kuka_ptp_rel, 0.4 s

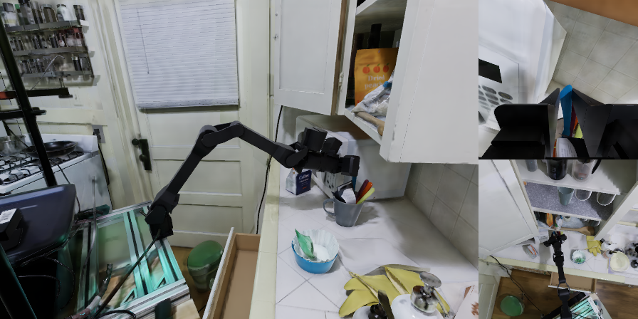R joints -23 128 96 17 -5 -20, 606 -246 183, 92 -30 -26, -22 -93 31, 14. Camera -73 -691 510, 45 82 -36, 87 -50 -4

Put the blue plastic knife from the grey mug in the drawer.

PTP_REL {A1 -0.07, A2 -2.12, A3 -1.94, A4 3.67, A5 0.81, A6 4.49}
GRIP(0.0)
